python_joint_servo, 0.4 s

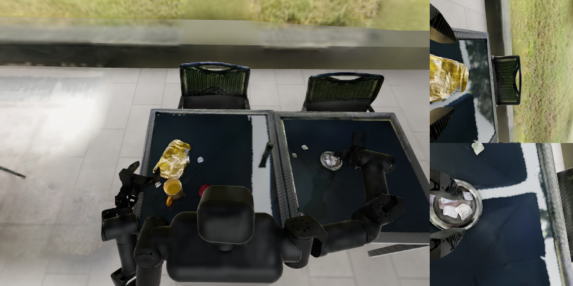R joints -58 -76 56 -65 -86 54 -2, 503 -647 83, 50 -14 -85, -26 -97 0, 46. L joints 25 11 48 -159 29 62 -34, 370 333 229, 92 -26 -30, -27 -96 2, 94. Camera -115 26 1223, 52 1 -86, 1 -100 0
right.servo_j([-1.013, -1.322, 0.975, -1.140, -1.505, 0.944, -0.041])
right.gripper.move(0.046)
left.servo_j([0.442, 0.190, 0.837, -2.777, 0.513, 1.078, -0.591])
left.gripper.move(0.094)

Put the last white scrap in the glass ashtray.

right.servo_j([-1.110, -1.473, 0.892, -1.316, -1.647, 1.140, -0.161])
right.gripper.move(0.053)
